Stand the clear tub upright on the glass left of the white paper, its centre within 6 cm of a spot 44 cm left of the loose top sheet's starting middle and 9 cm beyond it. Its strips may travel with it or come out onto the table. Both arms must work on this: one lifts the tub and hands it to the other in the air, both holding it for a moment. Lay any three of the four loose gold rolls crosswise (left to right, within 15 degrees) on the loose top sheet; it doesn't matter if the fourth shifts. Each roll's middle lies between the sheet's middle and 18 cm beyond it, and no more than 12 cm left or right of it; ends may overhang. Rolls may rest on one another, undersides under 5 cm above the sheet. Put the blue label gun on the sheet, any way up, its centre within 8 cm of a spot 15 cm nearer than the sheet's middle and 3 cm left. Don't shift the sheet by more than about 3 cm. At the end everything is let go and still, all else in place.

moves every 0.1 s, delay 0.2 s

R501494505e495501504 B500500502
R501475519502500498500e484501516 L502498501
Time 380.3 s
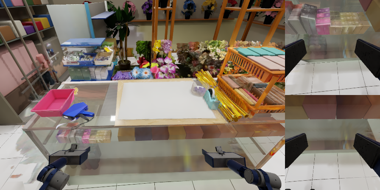C535 R597685364501567574600499500086e598634235 L402683368500566575600501500087e397634237 E500536

R503452534504502495500e468500531 L502498501
R505434540504503494500e453495544
R506425536502503496500e443487553
R504424526500504498500e437476557
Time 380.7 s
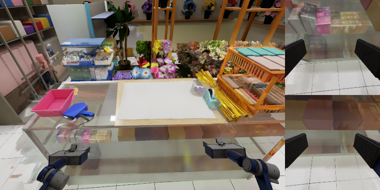C535 R599669376508565576600491496086e584633248 L401683370500566575600501499087e395635239 E500536

R497429513498503501500e436465555
R488440501495501504500e439457550
R479453492493499507500e447453541
R473462487494497508500e455453531
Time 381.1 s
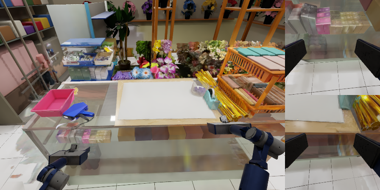C535 R600641381512569572599490493086e560621269 L401683370500566575600501499087e395635239 E500536

R473472487496496507500e466462519
R481482492498497505500e481476511
R491492498e494490505
R498496501
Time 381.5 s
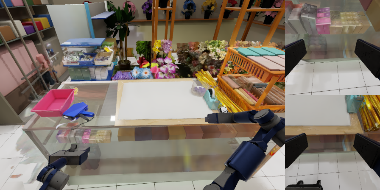C535 R591630376503574567600499497086e545607279 L401683370500566575600501499087e395635239 E500536

R499497502
R499497502
R500497502
R500498502
R499498501
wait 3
L499500500e499500501
L498500500499501501500e497500503
L495498500497503503500e495499507
L493497501495505504500e492498510
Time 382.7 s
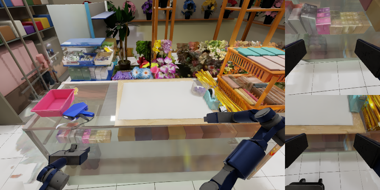C535 R590629375501575567600500499086e545604279 L402683368500566575600501500087e397634238 E500536

L492495501494506505500e489498513
L492493499493508506500e487497515
L493491498492511507500e485496516
L495489496492513507500e483494518
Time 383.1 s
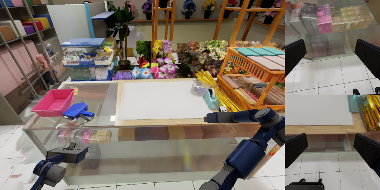C535 R590629375501575567600500499086e545604279 L399681368501572570599507491087e393633242 E500536

L497487494491516507500e481493519
L498484490490519508500e480491521
L500480488491521507500e480489521
L502478484491524507500e479488521
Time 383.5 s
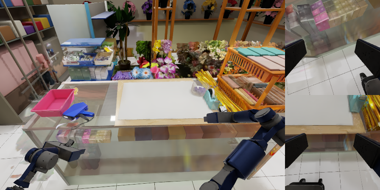C535 R590629375501575567600500499086e545604279 L397677365507581558593516468087e386631250 E500536

L503475480491527508500e478486522
L503472476491529508500e479484522
L502471472492530507500e480483520
L500469469493532507500e479482519
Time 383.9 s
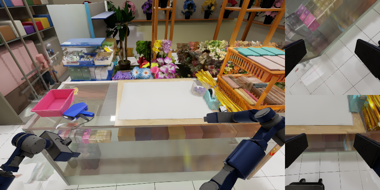C535 R590629375501574567600500499086e545604279 L399666355517591539567518429087e376624260 E500536

L497469467493533507500e480481518
L494469465494533507500e481481517
L491469464494532507500e482481515
L489471465494531506500e484481514
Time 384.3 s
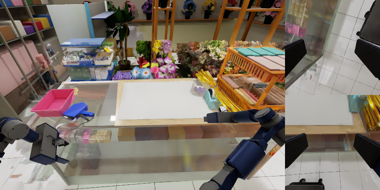C535 R590629375501574567600500499086e545604279 L398654343522595521529515405087e369618267 E500536

L486471467495530506500e485482512
L484474469496527506500e486483509
L484477472496524505500e488485507
L485481476496520504500e490487506
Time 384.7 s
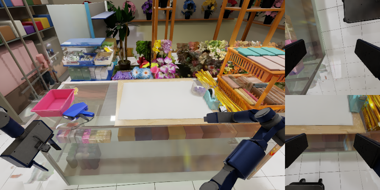C535 R590629375501574567600500499086e545604279 L393642328519598504482507402087e362610273 E500536

L488484481497516503500e492489504
L490488487498512503500e494492503
L494493493499507502500e497496502
L498498497e499499500
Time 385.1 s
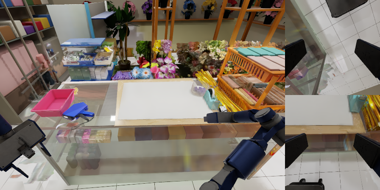C535 R590629375501574567600500499086e545604279 L387634319513599494455500411087e359605275 E500536

hold
hold
hold
hold
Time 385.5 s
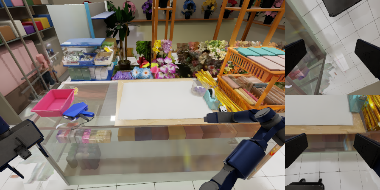C535 R590629375501574567600500499086e545604279 L387633317511599493452499412087e358604276 E500536

B505500501
B510499501
B515498501
B519498501
B520497501
B521497501
B521497501
B521497500
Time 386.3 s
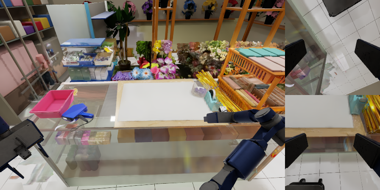C536 R594629382500574567600500500086e550604285 L391633323511599493452499412087e363604281 E500536

B521497500
B521497501
B521497501
B521497501
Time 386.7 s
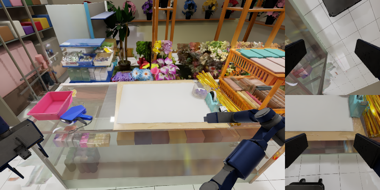C535 R592632379501574567600500499086e546608283 L389637322511599493451499413087e360607280 E500536

B521497501
B521497501
B521497501
B521497501
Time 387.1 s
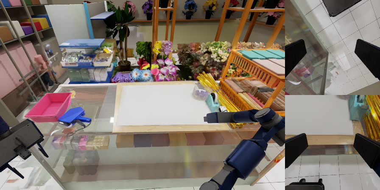C536 R597634380501574567600500498086e551610284 L393639324511599493451499413087e364610282 E500536

B521497501
B521497501
B521497500
B521497500
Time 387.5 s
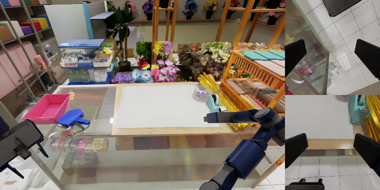C536 R592635380501574567600500499086e547611284 L389640323511599493451499413087e360611281 E500536

B521497501
B521497501
B522497501
B522497501
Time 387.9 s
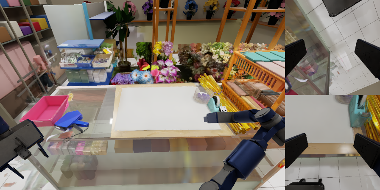C535 R589625379500574567600500500086e545601282 L386630319511599493453499412087e358601277 E500536

B522497501
B521497501
B521497501
B521497501
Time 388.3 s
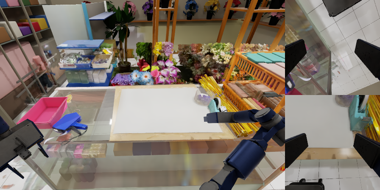C536 R592633380501574567600500498086e546608284 L388637324511599493451499413087e360608282 E500536

B521497501
B521497501
B521497501
B521497501
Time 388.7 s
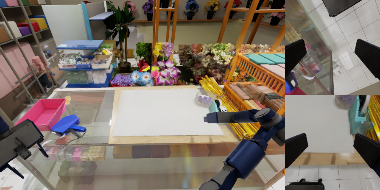C536 R592634377501574567600500499086e546609281 L389638320511599493451499413087e360609278 E500536

B521497500
B521497500
B521497501
B521497501
